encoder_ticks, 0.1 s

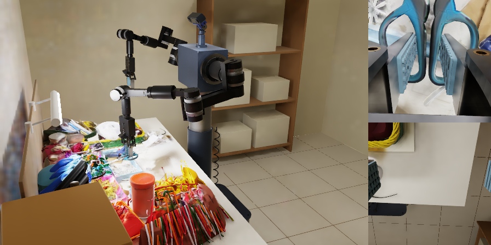R joints 20 7 -112 99 106 28, 379 -424 285, 4 1 -100, 4 -100 0, 84. L joints 8 81 -52 96 -84 118, 534 152 71, 0 0 -100, 32 -95 0, 23. Torso joints 243. Base. Camera 879 1854 872, -34 -88 -34, -93 36 0
2277,2128,779,3176,3250,2364,84,2141,2965,1451,3136,1090,3387,23,243,0,0,2048

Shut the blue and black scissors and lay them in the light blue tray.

2277,2128,779,3176,3250,2364,84,2151,2967,1456,3142,1097,3389,7,243,0,0,2048
